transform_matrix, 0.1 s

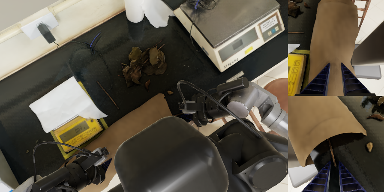R 179 -229 18, 32 53 -78, 87 -50 1, 20. L 189 102 81, 6 -67 -74, -100 -9 0, 27. Camera 105 2 1014, 21 -14 -97, -54 -84 0
right matrix: 0.390 0.865 0.315 0.179 0.680 -0.502 0.534 -0.229 0.621 0.006 -0.784 0.018; gripper: 0.020
left matrix: 0.061 -0.996 0.061 0.189 -0.739 -0.086 -0.669 0.102 0.671 -0.005 -0.741 0.081; gripper: 0.027

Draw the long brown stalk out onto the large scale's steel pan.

right matrix: 0.394 0.865 0.310 0.177 0.681 -0.501 0.534 -0.229 0.618 0.001 -0.786 0.013
